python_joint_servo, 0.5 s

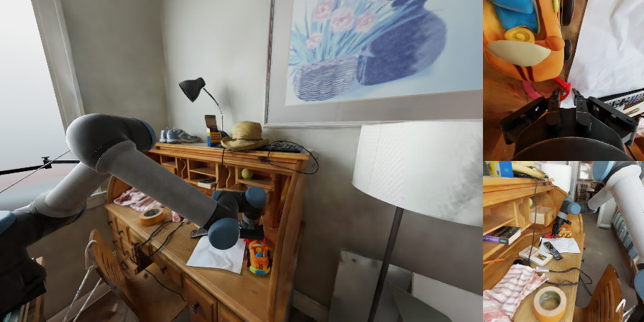R joints -237 -41 78 -122 -66 -269, 588 -469 29, 30 29 -91, -53 85 10, 28. Camera 93 -732 509, 84 50 -21, 51 -86 0
arm.servo_j([-4.132, -0.723, 1.360, -2.126, -1.148, -4.686])
arm.gripper.move(0.028)

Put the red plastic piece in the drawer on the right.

arm.servo_j([-4.132, -0.723, 1.360, -2.125, -1.148, -4.687])
arm.gripper.move(0.000)
